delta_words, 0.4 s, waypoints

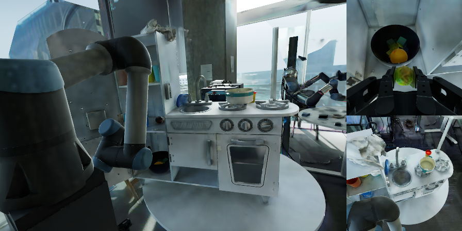R -179 392 804, 33 73 60, 90 -5 -43, 28. Camera 646, -2 24 97, 100 10 0

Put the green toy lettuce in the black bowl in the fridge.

R right 12 down 68 away 118 tipaway 19 ccw 1 tipright 6 close 28
